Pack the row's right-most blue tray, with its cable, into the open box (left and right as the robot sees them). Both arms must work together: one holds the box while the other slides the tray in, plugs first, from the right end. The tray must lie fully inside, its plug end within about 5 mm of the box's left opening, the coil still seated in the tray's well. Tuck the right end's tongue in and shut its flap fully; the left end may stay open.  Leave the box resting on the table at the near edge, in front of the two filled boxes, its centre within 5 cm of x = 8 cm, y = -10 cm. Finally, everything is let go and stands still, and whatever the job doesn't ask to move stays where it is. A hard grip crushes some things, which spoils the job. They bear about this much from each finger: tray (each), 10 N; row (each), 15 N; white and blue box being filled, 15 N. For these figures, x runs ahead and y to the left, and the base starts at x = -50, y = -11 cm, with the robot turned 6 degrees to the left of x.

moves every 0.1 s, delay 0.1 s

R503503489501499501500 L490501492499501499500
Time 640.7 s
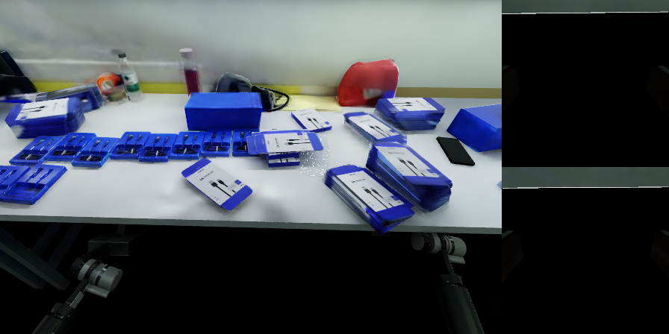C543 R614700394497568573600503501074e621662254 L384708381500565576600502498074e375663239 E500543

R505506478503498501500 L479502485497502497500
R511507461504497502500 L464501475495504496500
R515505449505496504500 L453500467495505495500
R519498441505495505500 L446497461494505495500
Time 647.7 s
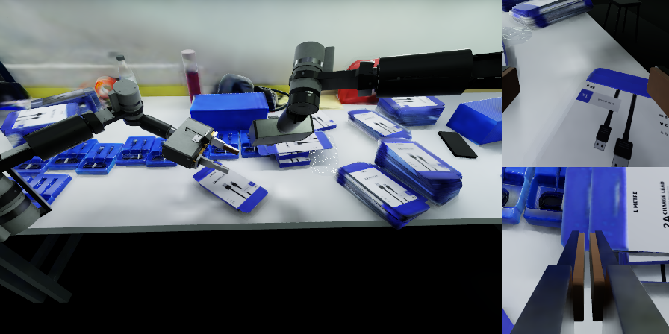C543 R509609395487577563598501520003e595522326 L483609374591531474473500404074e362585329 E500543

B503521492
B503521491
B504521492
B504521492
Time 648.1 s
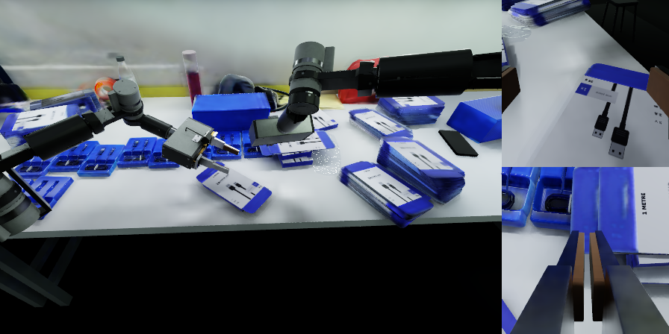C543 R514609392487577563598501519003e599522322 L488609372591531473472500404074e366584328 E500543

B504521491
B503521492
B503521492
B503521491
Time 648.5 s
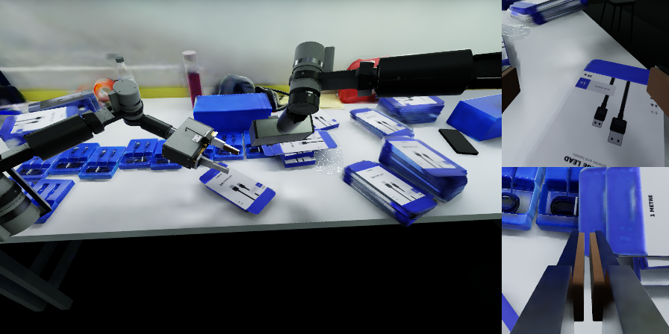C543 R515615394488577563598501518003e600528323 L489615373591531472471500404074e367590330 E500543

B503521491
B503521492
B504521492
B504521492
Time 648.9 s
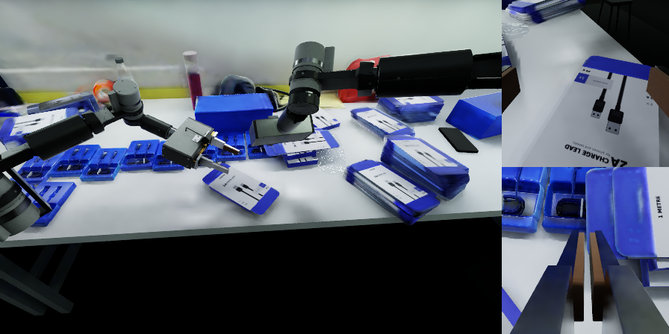C543 R513611394488577563598501518003e598524324 L487611374591531472471500404074e365586331 E500543

B504521492
B503521492
B503520492
B503520491
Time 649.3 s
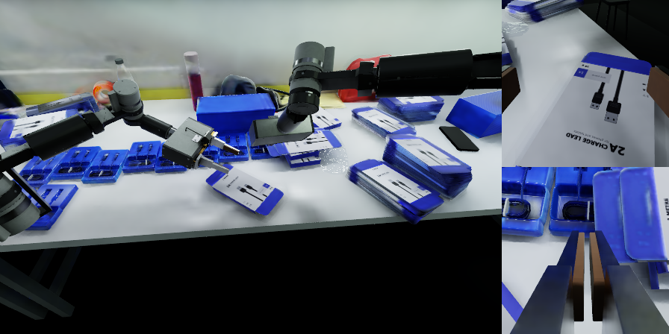C543 R514611395487577563598501519003e599524325 L488612375591531473472500404074e367587330 E500543

B503520492
B503521492
B503521492
B503521492
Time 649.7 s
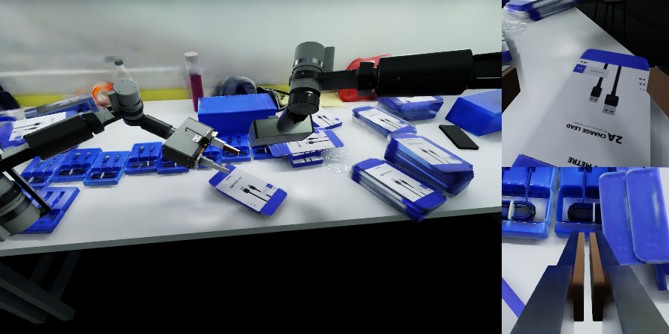C543 R514611394487577563598501519003e600524325 L489611374591531473472500404074e367586330 E500543

B503516494
B503511496
B502507497
hold
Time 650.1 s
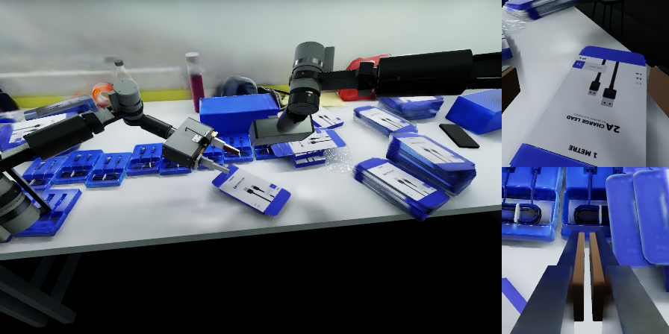C543 R516610394486577562598501520003e602524325 L490611373592531474473500404074e369586327 E500543

hold
hold
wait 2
R496505512503500500500 L503505499
R492510525506501501500 L505509498501499499500
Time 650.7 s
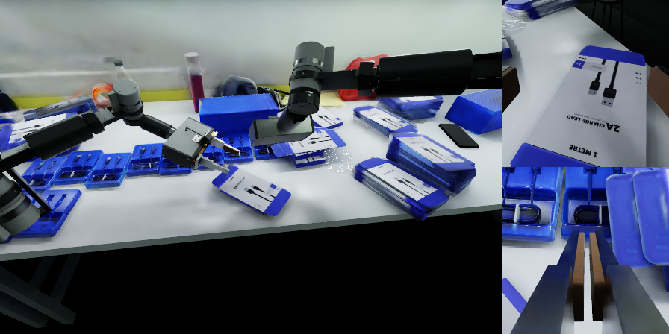C543 R515611395486576563598500521003e601525326 L490611373592531475473500404074e369586327 E500543

R488517536508501501500 L507516497
R485521545509501501500 L509521496
R485523545509501502500e478542509 L509519496
R485522543509501502500e479544507 L507516496500499500500
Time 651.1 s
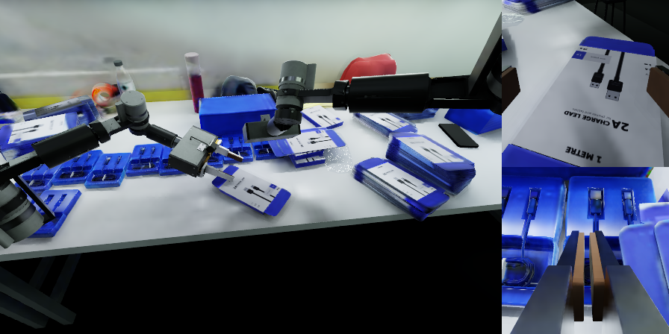C543 R510617412486567573598500519003e593534328 L493618372592531476474501403074e371590326 E500543

R489519531506501501500 L505513498e502512497
R493515518 L504510498e503511498
R497512513 L504508498
R498512511e497521502 L503508498
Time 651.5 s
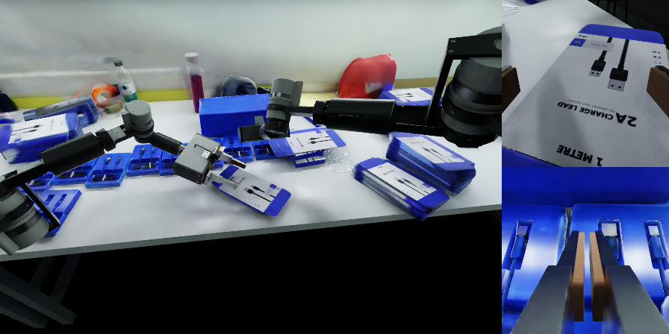C543 R506624424486562578598500519003e586547329 L496623371592531477475501403074e372594325 E500543

R499507506e500515502 L501504499
R500503501
hold
hold
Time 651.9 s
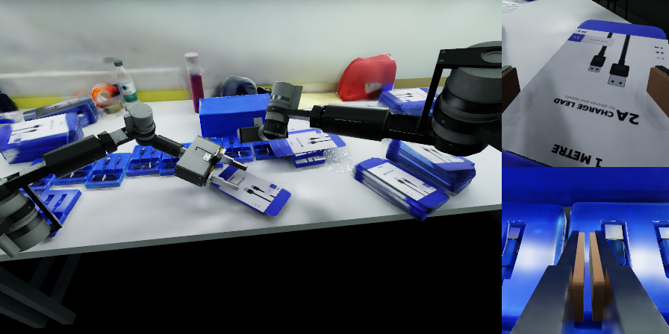C543 R505627426486562577598500519003e586552330 L496624371592530477475501403074e372595325 E500543

hold
R500501500 L500501500
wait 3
R500503499 L501504499
R500503499 L501504499
R500502499
R500502500
R501502495501501500500 L495501497
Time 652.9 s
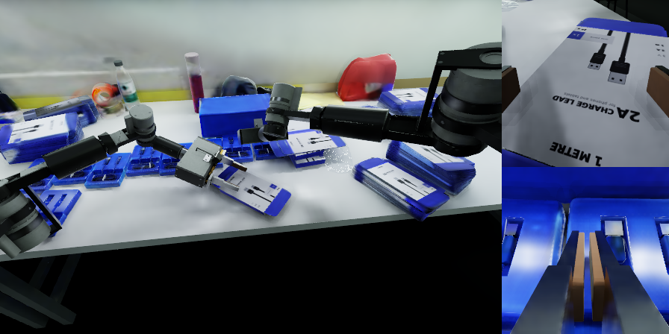C543 R505628426486562577598500518003e586552330 L496625371592530477475501403074e372596325 E500543

R501502490 L489501495
R501501488 L487501494
R502500488499501500500 L487501493
R502500488e508504503 L487501493
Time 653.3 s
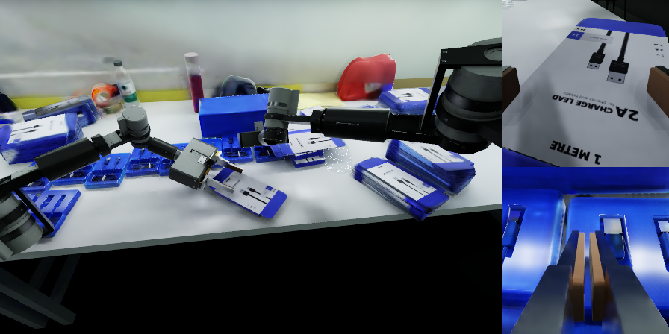C543 R506628422487561578598499517003e587551330 L492625368592530477475501403074e368596324 E500543

R501500488e509506503 L487501494
R501501492500501501500 L491501496
R501500493 L491501497
R501500490 L488500497
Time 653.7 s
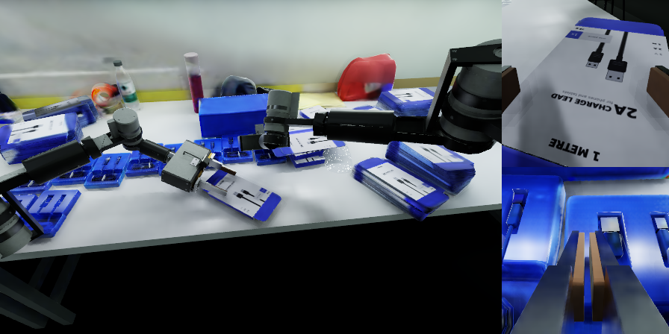C543 R507628418487561578599500516003e590551331 L488625366592530477475501403074e362597322 E500543

R502500488500501500500 L486500497
R502501489e506506502 L486501497
R501501490e507509503 L487501497
R501501490500501500500 L488501497
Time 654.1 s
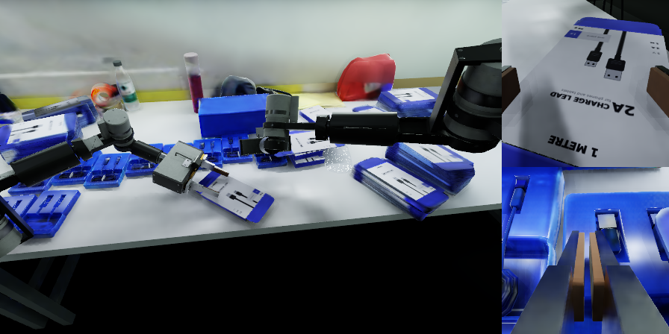C543 R507628414488561579599500515003e591551331 L482625365592530477475501403074e358597320 E500543

R501500491 L489501497
R500500495 L494501499
R501501496 L495500499
R501501494e505508502 L493500499
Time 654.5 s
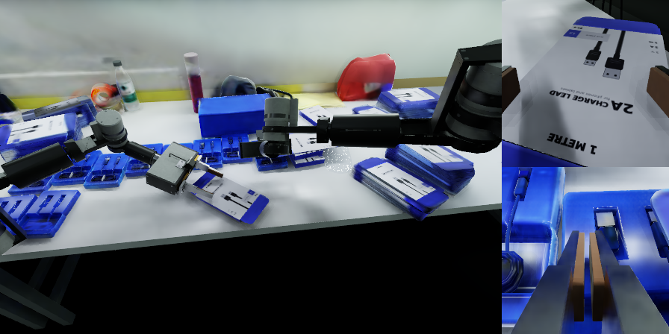C543 R508628411489561579599500514003e592552332 L479625364592530477475501403074e355597318 E500543

R501500493499501500500e505509502 L492501499
R500501494 L493501499
R500501495 L493500499
R501501495 L494500499
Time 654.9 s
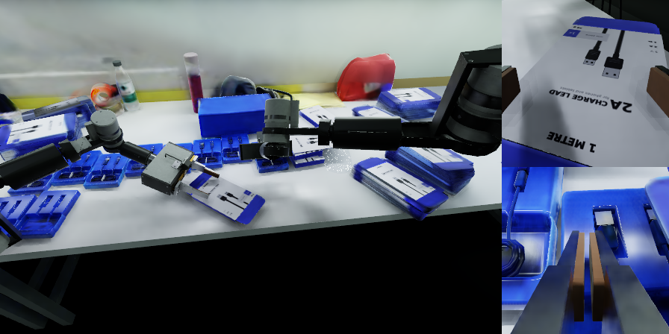C543 R508628408490561578599500513003e593554332 L476625363592530477475501403074e352597317 E500543

R501500495 L495501499
R501500496 L495501499
R500500497e503509501 L496501499
R500500497e503510501 L496501500
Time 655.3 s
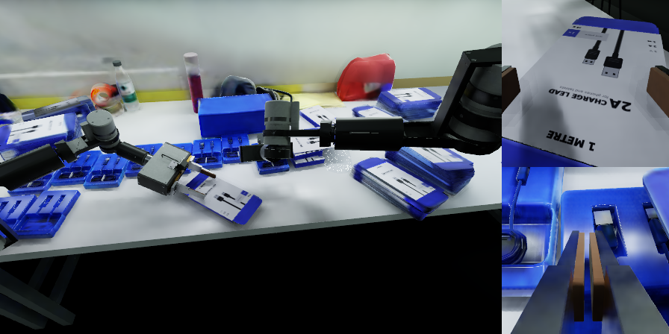C543 R508628406490561578599500513003e594553332 L473625363592530477475501403074e351597316 E500543

R500501497500501500500 L496500500
R501501497 L497500499
R500501497 L497500499
R500501498 L497501500
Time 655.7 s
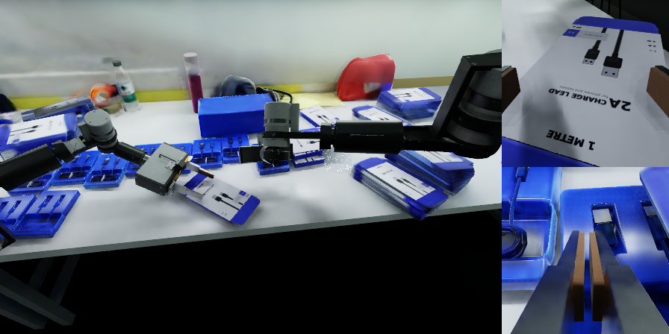C543 R509628405490561579599500512002e595556332 L472625363592530477475501403074e350597316 E500543

R500500498e503507501 L498501500
R500500498e504508501 L498500500
R500501498 L497500499
R500501498 L497501499
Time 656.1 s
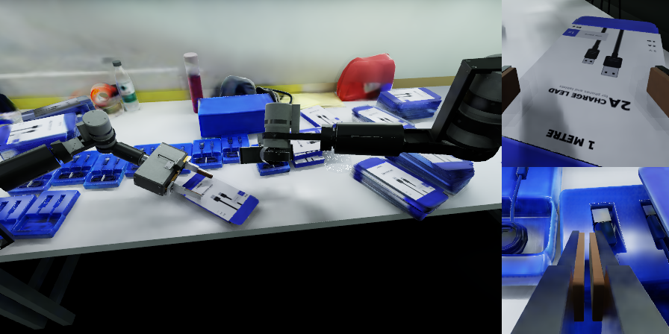C543 R509628405491561579599500512002e595557333 L471625363592530477475501403074e349597316 E500543

R501501498 L498501500
R501500498 L498500500
R500500498 L497500499
R500501498e502507501 L497501499
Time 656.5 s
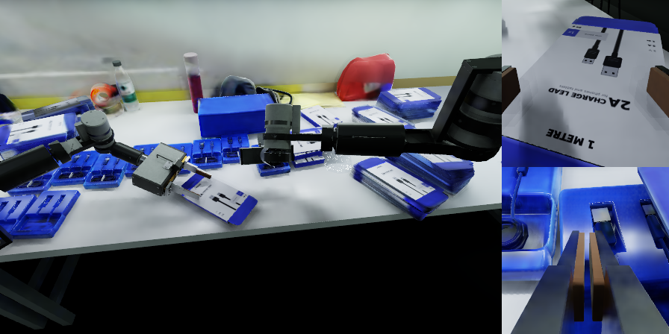C543 R509628404490561579599500512002e596558333 L470625363592530477475501403074e349597315 E500543

R500501498e502508501 L498501500
hold
hold
hold
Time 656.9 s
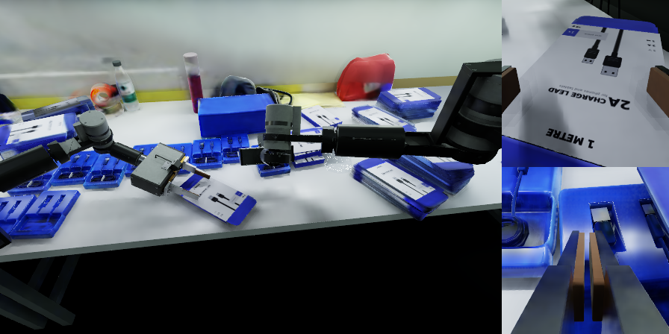C543 R509628403490561579599500512002e597559333 L469625362592530477475501403074e348597315 E500543

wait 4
R500500500
R498489495
R496478491499498500500
R486484470497491499500
R477495450494486497500
R473498442493484497500
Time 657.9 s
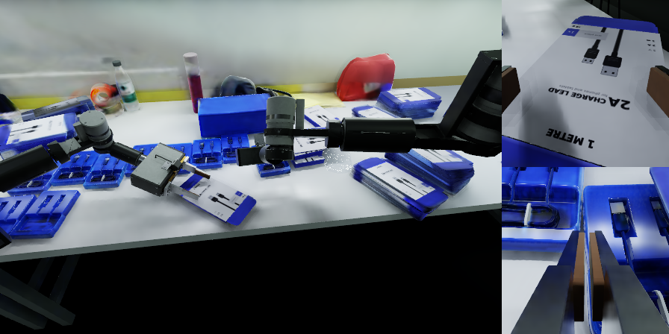C543 R505623393485565575598499521002e598554333 L469625362592530476475501403074e348597315 E500543

R472498441494483497500
R473499441494483497500
R472499440493483497500 L500500500
R472498440493483497500
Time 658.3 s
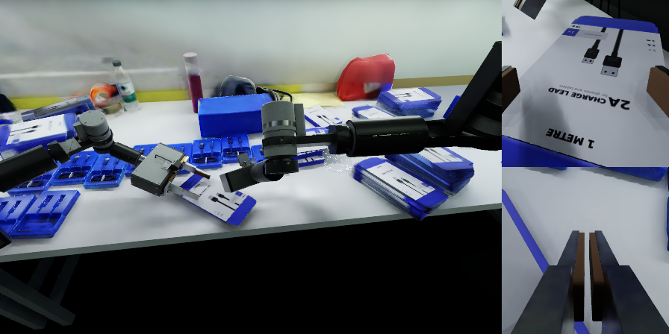C543 R493623367471573562589497545002e597551332 L469625362592530476475501403074e348597315 E500543

R472498440493483497500
R473500441493483497500
R473501442494484497500
R484516466496490498500 L500499500
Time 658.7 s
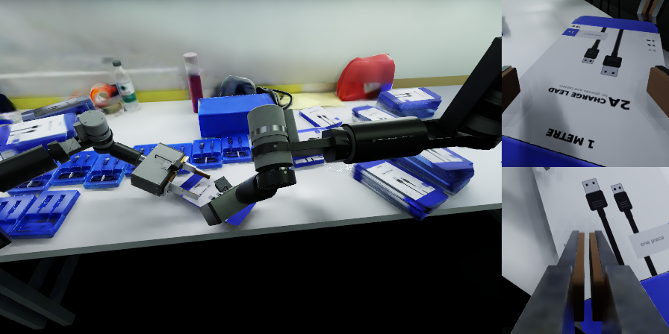C543 R481622341461580545574499567002e592551331 L469625362592530476475501403074e348597315 E500543

R495531490498496500500
R510521505
R520506513
R521501516
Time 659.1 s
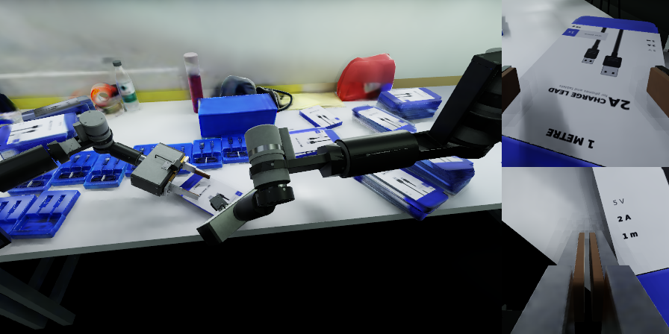C543 R481630337458582540570501572002e592555332 L469625362592530477475501403074e348597315 E500543

R520500516e522505504
R511496510e513503502
R503492504
R503481506501502500509
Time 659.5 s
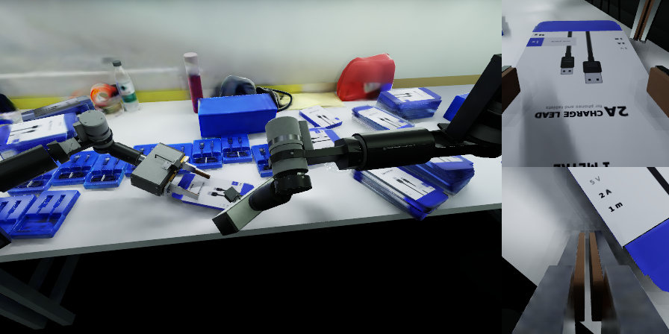C543 R488629342458582540570501571002e600555333 L469625362592530477475501403074e348597315 E500543

R505472510501503500509
R514483532502510501500
R524497553503518502500
R528503560503520501500
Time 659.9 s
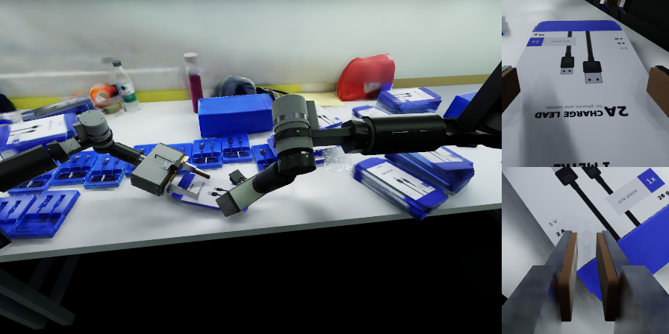C543 R492622352463580546578500563010e602551333 L469625362592530477475501403074e348597315 E500543

R528503560502520501500
R528503558502520502500
R528503557503520502500
R521503544502515501500 L500501500
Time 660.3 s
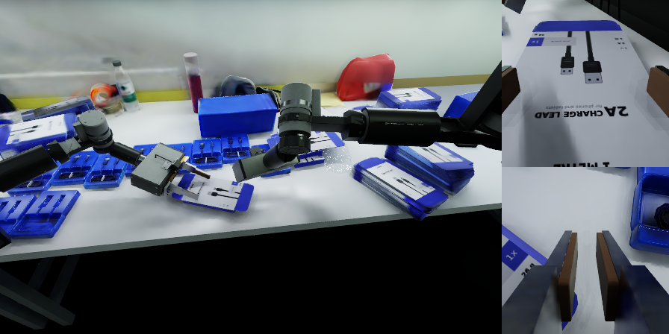C543 R504623378477578558593500536010e605553334 L469625362592530477475501403074e348597315 E500543

R514502530501510501500
R507501515501505500500
R501500503e498496499
hold
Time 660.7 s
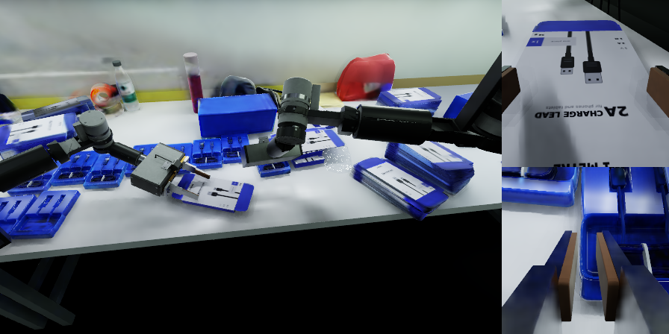C543 R509624389484577562597500524010e604554334 L469625362592530477475501403074e348597315 E500543

hold
hold
hold
R498504507
R496508514500502500500
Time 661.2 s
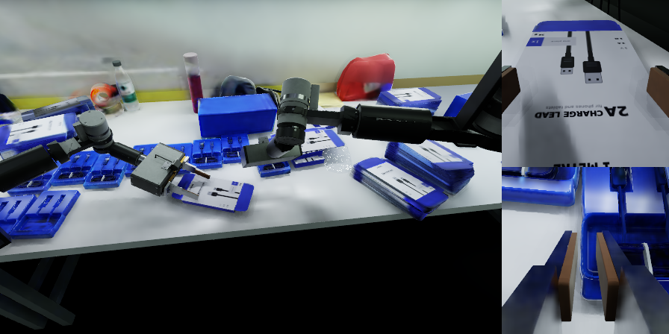C543 R509624389484576562597500524010e603553334 L469625362592530477475501403074e348597315 E500543

R496510512
R496511509
R498512506
R499511503
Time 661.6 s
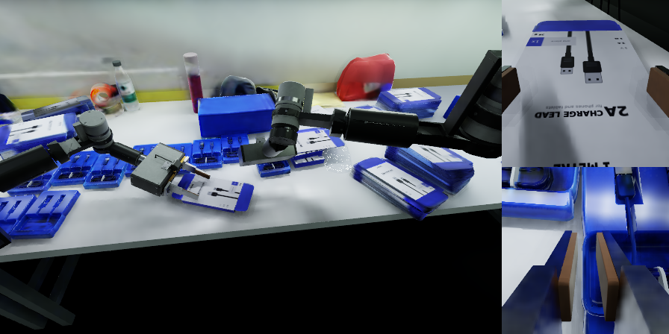C543 R507628394485576563597500523010e600556333 L469625362592530477475501403074e348597315 E500543

R500506501500500500495
R500502500500500500495
hold
hold
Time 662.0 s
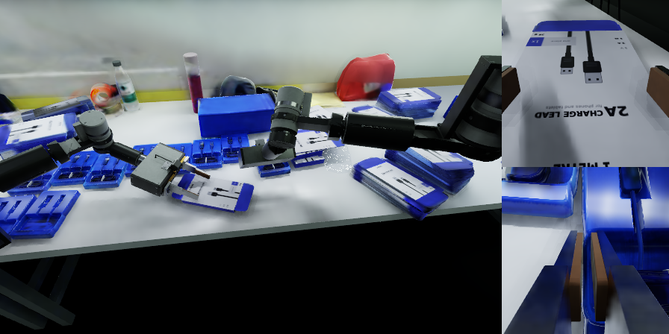C543 R507631395485576563597500523004e600558334 L469625362592530477475501403074e348597315 E500543

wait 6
R502499494
R503499488
R507499479500497500500
R510499473500495500500
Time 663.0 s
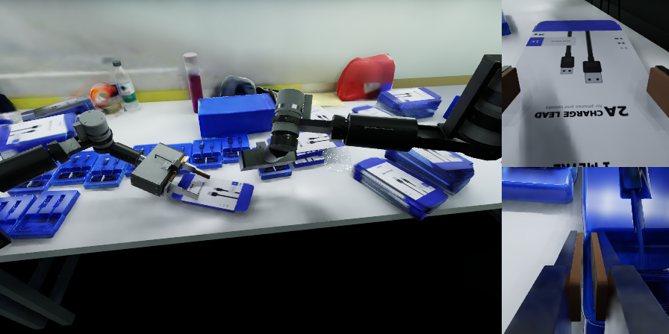C543 R508631391485577562597500524004e602557334 L469625362592530477475501403074e348597315 E500543

R514499469500493500500
R515500466500491500500
R518500466500489500500
R519499466500487500500
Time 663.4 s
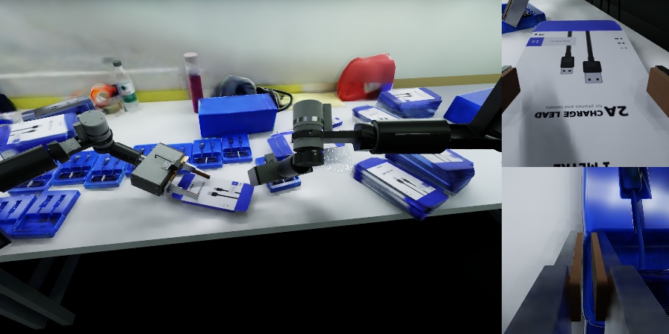C543 R514631377477577560594501535004e613554334 L469625362592530477475501403074e348597315 E500543

R519499467500484500500
R519500467500482500500
R519500467501481500500
R517500467501479500500
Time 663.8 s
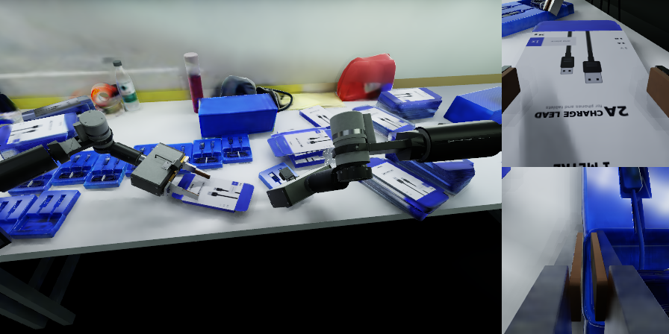C543 R521631362462576552582501558004e630552332 L469625362592530477475501403074e348597315 E500543

R513500471500478500500
R509499474500478500500e531487489
R506499476500478500500e524485490
R503499478500478499500
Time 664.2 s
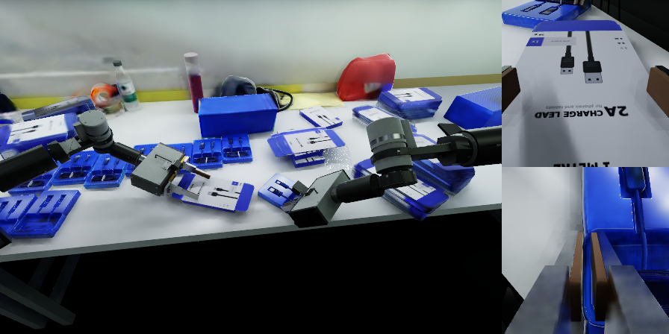C543 R525630348446576536557501582004e645548328 L469625362592530476475501403074e348597315 E500543

R500500481501480499500 L500499500
R499500483500481500500
R499500486500484500500
R499500491500489500500
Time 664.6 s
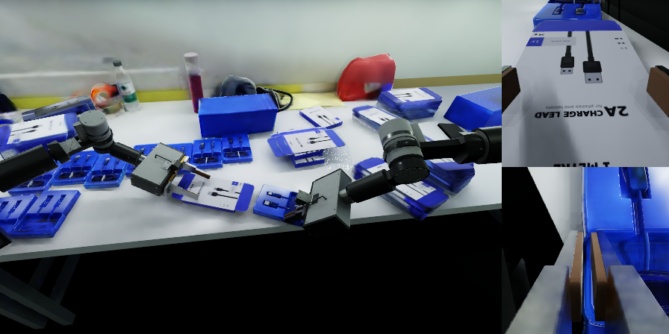C543 R525630340438576519529500596004e651546326 L469625362592530476475501403074e348597315 E500543

R499500496500495500500
hold
hold
hold
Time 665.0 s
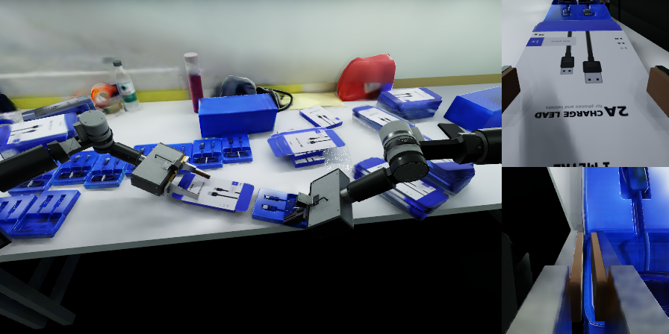C543 R525631338437577515523500597004e653548325 L469625362592530476475501403074e348597315 E500543

hold
R497500502500499500500
R495500504500498500500
R491500503
R489500503
R487500503
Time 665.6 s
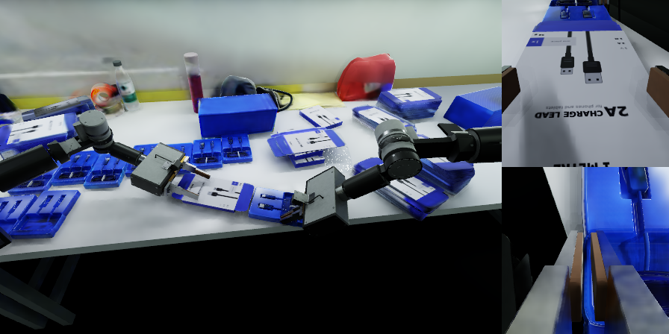C543 R522630340437576514521500598004e650549327 L469625362592530476475501403074e348597315 E500543

R485500503
R487498502 L500501500
R489497502
R490498502
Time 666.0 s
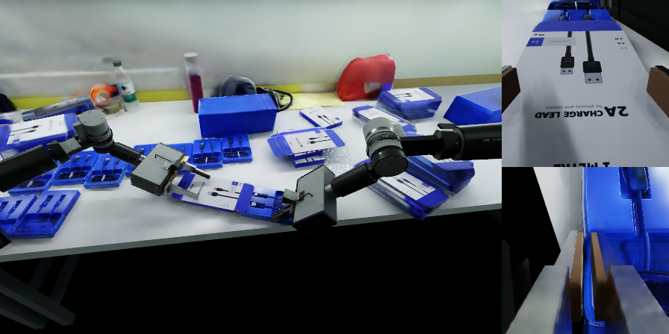C543 R517630341437577514521500598004e645549329 L469625362592530476475501403074e348597315 E500543

R491499501
R490500502
R487500503
R484500503
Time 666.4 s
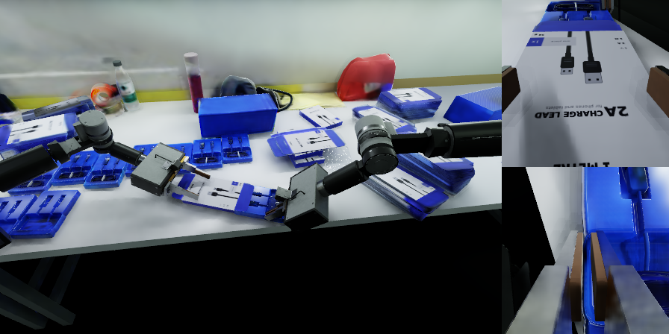C543 R513630342437576514521500598004e641549330 L469625362592530476475501403074e348597315 E500543

R482500503
R483500503
R483500503
R488500502
